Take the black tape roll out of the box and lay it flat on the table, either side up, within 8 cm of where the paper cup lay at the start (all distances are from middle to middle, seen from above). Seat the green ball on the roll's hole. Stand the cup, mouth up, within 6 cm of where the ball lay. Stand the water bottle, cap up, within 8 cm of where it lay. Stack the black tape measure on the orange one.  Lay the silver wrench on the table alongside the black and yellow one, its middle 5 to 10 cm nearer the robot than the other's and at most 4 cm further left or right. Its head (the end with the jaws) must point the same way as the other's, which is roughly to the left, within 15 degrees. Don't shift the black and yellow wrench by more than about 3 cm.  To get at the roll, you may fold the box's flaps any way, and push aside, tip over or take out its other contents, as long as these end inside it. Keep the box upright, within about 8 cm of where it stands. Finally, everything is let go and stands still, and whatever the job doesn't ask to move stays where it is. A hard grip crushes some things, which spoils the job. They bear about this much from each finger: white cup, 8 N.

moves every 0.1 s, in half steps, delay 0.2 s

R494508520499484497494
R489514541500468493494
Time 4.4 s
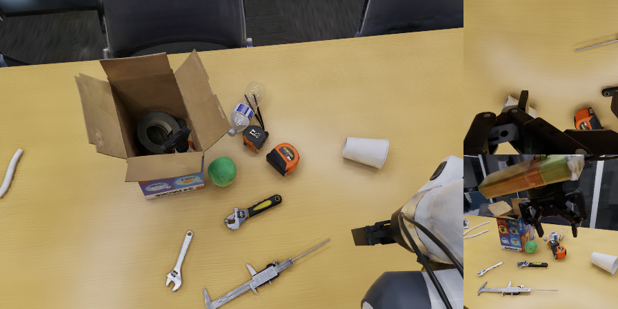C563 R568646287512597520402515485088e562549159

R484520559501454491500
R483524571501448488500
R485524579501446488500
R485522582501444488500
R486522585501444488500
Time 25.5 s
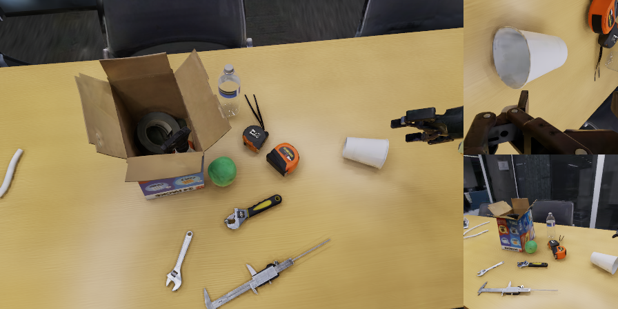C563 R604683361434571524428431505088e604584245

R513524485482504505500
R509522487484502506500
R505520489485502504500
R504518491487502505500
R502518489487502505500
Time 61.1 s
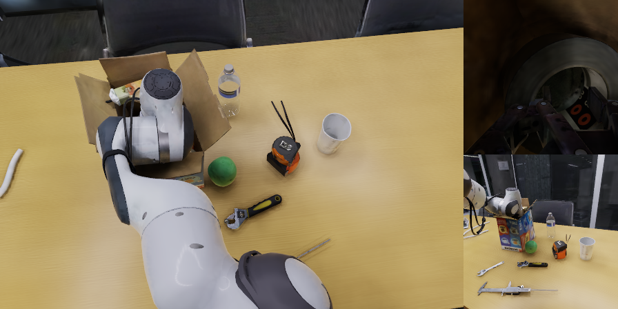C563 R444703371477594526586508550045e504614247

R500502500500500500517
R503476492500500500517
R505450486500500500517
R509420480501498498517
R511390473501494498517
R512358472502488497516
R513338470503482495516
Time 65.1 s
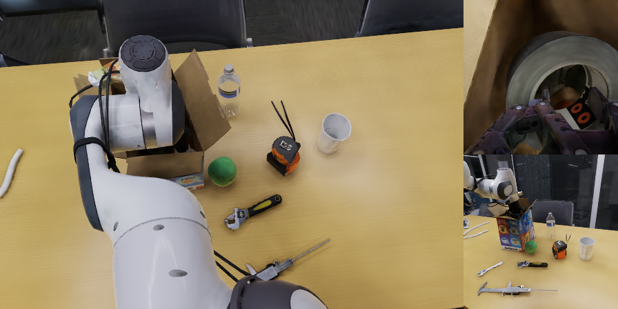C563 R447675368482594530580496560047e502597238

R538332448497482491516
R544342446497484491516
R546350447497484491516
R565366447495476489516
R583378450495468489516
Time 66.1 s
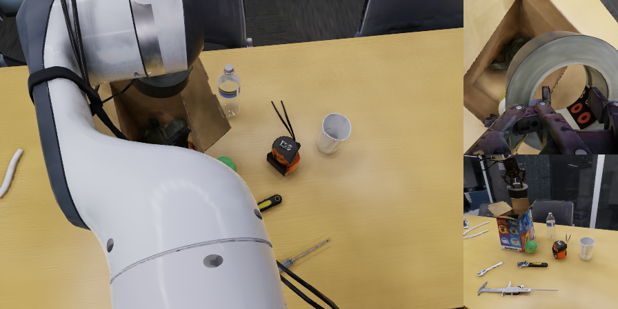C563 R464621364487593533558480579047e512573229

R591494458491460492516
R593496459492458494516
R596500459492456494516e565444476
R590504460492458494516
R589510462492458497516
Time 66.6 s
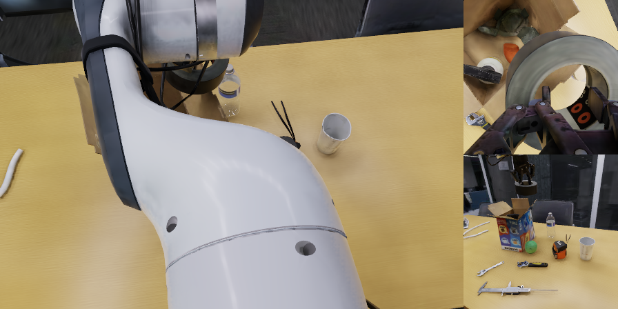C563 R482618364488594530537476590047e519566228

R586514462492456497516
R579518462494458498516
R581524463494456498516
R581528463496456499516
R577530465496456499516
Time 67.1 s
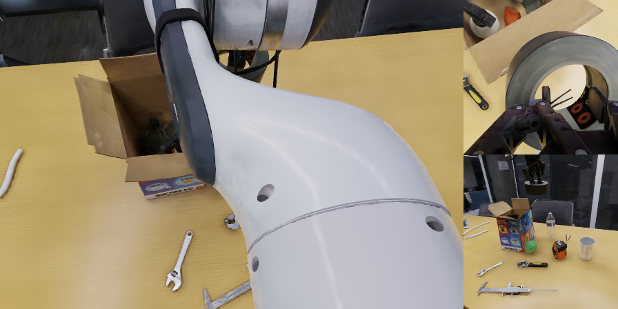C563 R502619363487596526511476596047e527561227

R579532466498456499516
R579534469498456499516
R576536470498458499516
R576538470498458499516
R578540471498456499516e554476491
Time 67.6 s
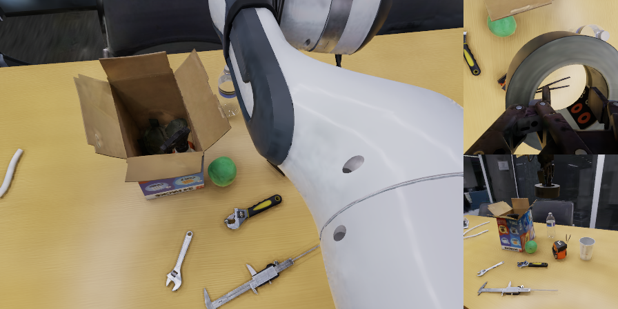C563 R519623362486597522487476596047e534558228

R575540471500456500516e553478493
R575540471500456500516
R576540470500456500516
R574540470500458500516
R572542472500458500516
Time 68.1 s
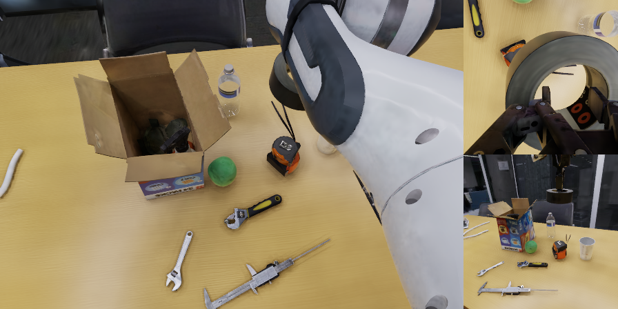C563 R537630362485597518463477590047e540557230

R571544474500458500516
R570546475500458500516
R569550477500458500516
R568554478501458503516
R568560481501458503516
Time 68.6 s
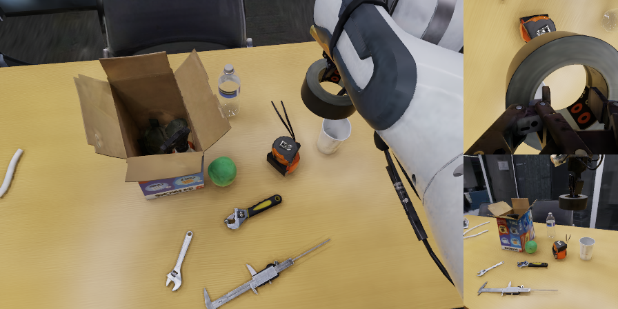C563 R554636360485598515441479578047e544557232

R546550485501470503516
R545554487499470502516
R547556488500468500516
R556564489502464501516e523512523
R546554490502472501516e521510519
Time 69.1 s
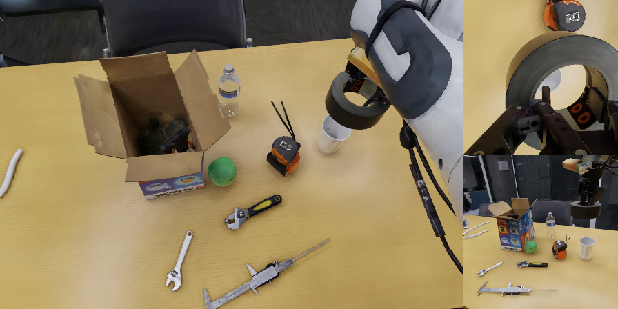C563 R566643359484598512428480566047e548559236

R547558491501472503516
R548560489501470503516
R553566493502468501516
R542556495502474501516
R542560495502474501516
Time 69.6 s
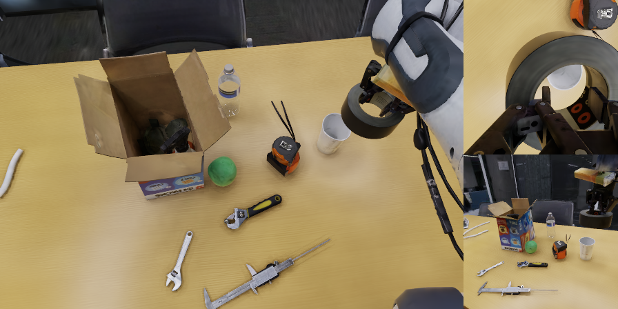C563 R577653358484598510417481552047e551561240

R544564496502472501516
R550570498502470501516
R540560498502476501516
R543562500502476501516
R542566502502474501516
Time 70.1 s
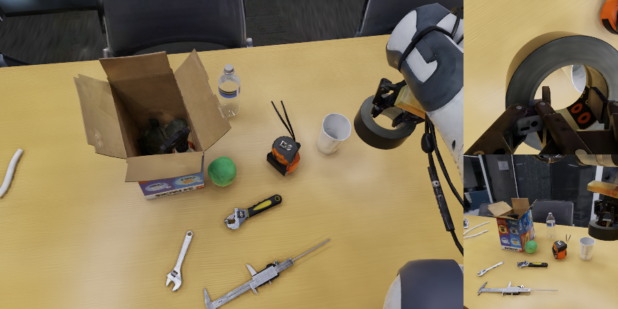C563 R589665357483598507409482537047e555566246

R547572503502472501516
R535558502501478503516
R535564502502480501516
R532572503502480501516
R529572503502480501516
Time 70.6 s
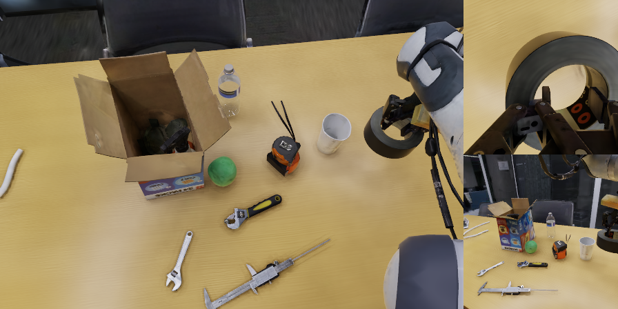C563 R598675357483598505405482525047e559572251

R525584502502482501516e525540531
R521592502502484501516e525542531
R512578501501488503516
R506578499501492503516
R500574500501494503516
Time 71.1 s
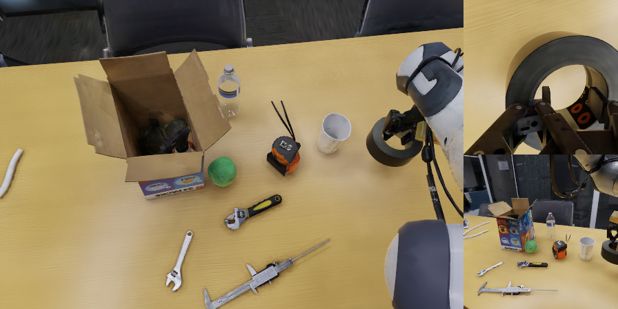C563 R604688357483598504403483516047e562577256

R494568501501496503516
R494562498502496501516
R496554499502496501516
R497546498502496501516
R497536498501498503516
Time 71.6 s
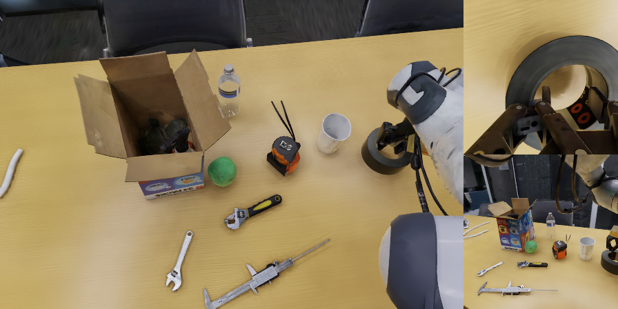C563 R604702358483599504403483515047e564584260

R497530498501498503516
R497526498501498503516
R495526497501496503516
R496526495501496503516
R496528495501496503516
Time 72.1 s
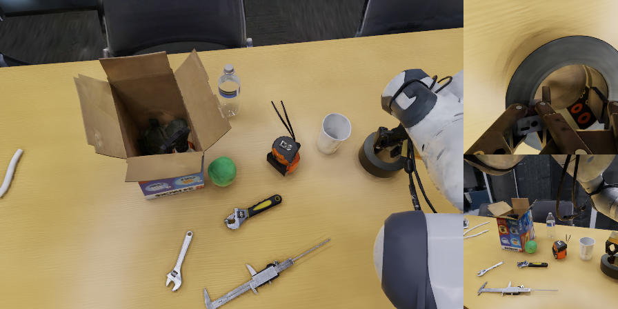C563 R604706358483598504403483515047e564587262

R496522495502498501516
R496516495502498501516
R496512495501498503516
R495508494501498503516
R495508494501498503516
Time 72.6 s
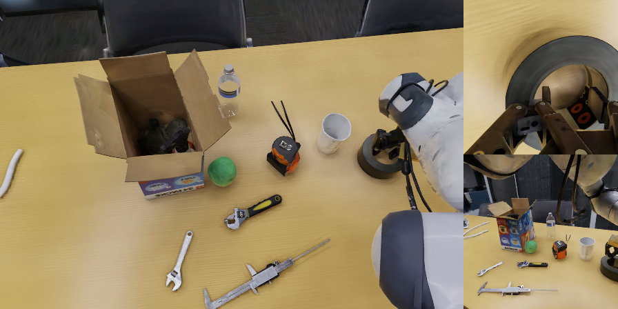C563 R605709358483599504403483515047e564588262

R495508494501498503516
R496508492501498503516
R497506493501498503516
R498502492500498500516
R498502492500498500516
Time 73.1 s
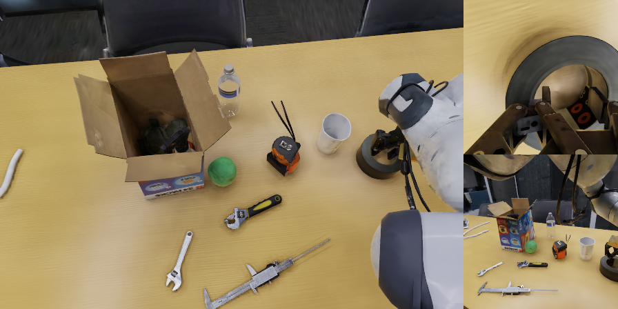C563 R604710358482598505403482514047e564589263

R498502492500500500516
R498502492500500500516
R498502492498500499516
R498502492498500499516
R498502492498500499516
R498502492498500499516
R498502492498500499516
R498502492498500499487
R497502493500500500487
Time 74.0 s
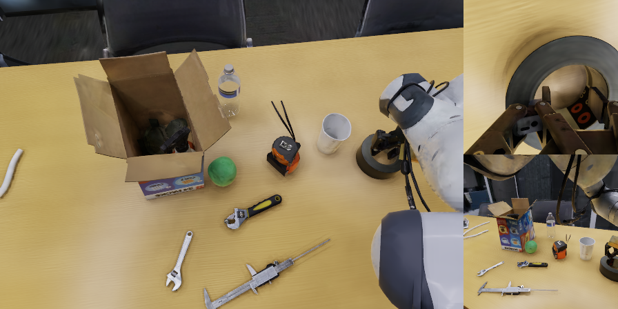C563 R604710358482598505403482513047e564589263

R499502494500500500487
R499502494
R500498500500500500495
R498492506
R499490509
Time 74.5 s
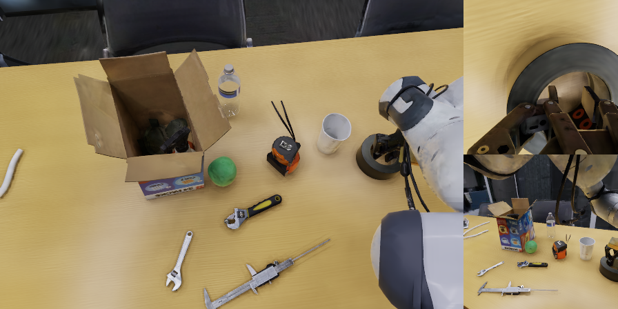C563 R604711356482598504403482513034e564588262

R500500500
R500500500
hold
hold
hold
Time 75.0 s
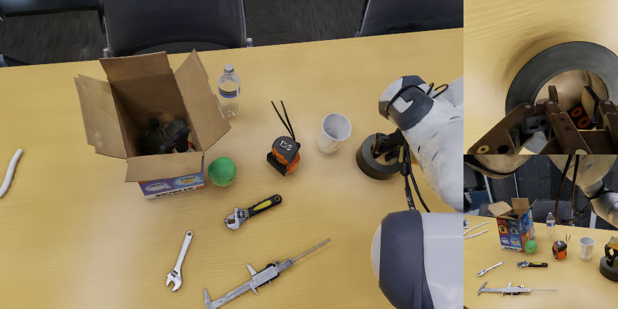C563 R604710357482598504403482513034e564587262

R507466497
R512428496
R490402483502490501500
R462388467502480504500
R433408452501470506500
R416434443501466506500
R411458439502466504500
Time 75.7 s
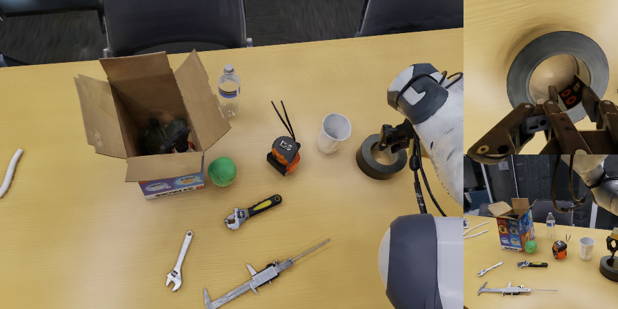C563 R602696357482598508402481506034e562580257

R414470439502464504500
R417472444506464502500
R423472450506466502500
R421468453507464500500
R420468458509464501500e505448443
